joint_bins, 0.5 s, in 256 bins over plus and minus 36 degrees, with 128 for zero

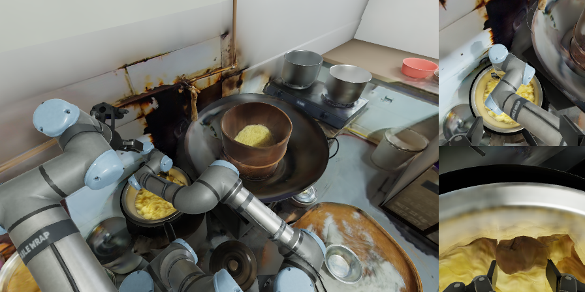R joints -37 -158 -43 -68 89 44, 630 361 686, 4 0 -100, 15 -99 0, 61. L joints -46 -54 -101 -91 71 41, 369 293 1245, 50 2 -87, -3 -100 -4, 88. Camera -101 -38 1747, 69 1 -72, -1 -100 -3

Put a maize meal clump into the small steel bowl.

128 128 128 128 128 128 154 128 128 128 128 128 128 255
